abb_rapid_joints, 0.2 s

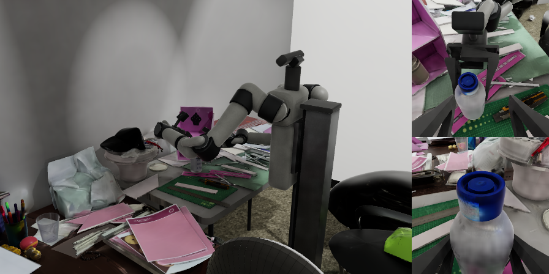R joints 9 30 -19 -119 7 13 -45, 444 27 116, 34 90 -27, 94 -35 0, 53. L joints -23 44 -21 -101 20 3 -89, 441 81 213, -28 -83 -48, -95 31 0, 55. Camera -665 1463 871, 56 -76 -34, -81 -59 0
T_ROB_R: MoveAbsJ [9.0,30.2,-19.1,-118.6,7.5,13.3,-45.4], vmax, fine, tool0;
T_ROB_R: g_MoveTo 53.0;
T_ROB_L: MoveAbsJ [-23.3,44.2,-20.9,-100.7,20.1,2.6,-89.4], vmax, fine, tool0;
T_ROB_L: g_MoveTo 54.8;

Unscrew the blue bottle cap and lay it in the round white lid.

T_ROB_R: MoveAbsJ [8.0,31.7,-18.6,-117.2,9.1,11.0,-50.6], vmax, fine, tool0;
T_ROB_R: g_MoveTo 13.1;
T_ROB_L: g_MoveTo 55.2;
